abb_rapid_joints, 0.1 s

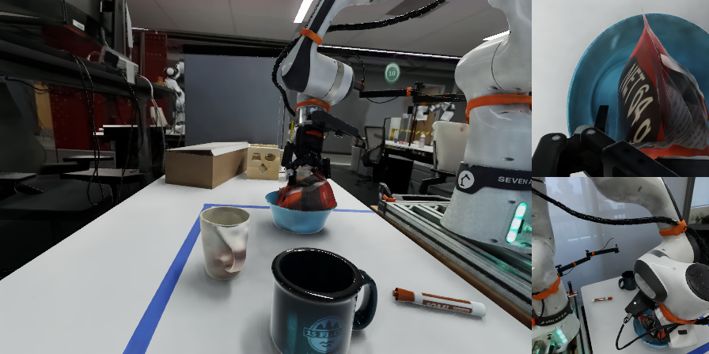R joints -5 10 -31 -149 45 135 -13, 338 -158 89, 10 46 -88, 87 39 30, 89. Camera 500 466 258, -9 -97 -22, -100 8 6
MoveAbsJ [-4.8,9.7,-30.7,-148.7,45.5,135.5,-12.8], vmax, fine, tool0;
g_MoveTo 89.0;

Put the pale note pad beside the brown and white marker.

MoveAbsJ [-5.0,7.9,-31.6,-148.8,42.9,134.6,-11.2], vmax, fine, tool0;
g_MoveTo 89.3;
